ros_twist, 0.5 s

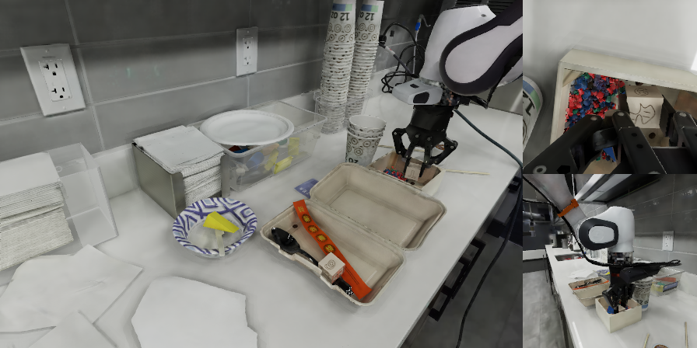R 426 -214 50, -3 1 -100, -100 7 3, 30. Camera 405 528 422, 44 -72 -53, -84 -54 4

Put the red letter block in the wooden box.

twist: {linear: {x: 0.000, y: -0.001, z: 0.000}, angular: {x: 0.00, y: 0.00, z: 0.01}}
gripper: {position: 0.000}
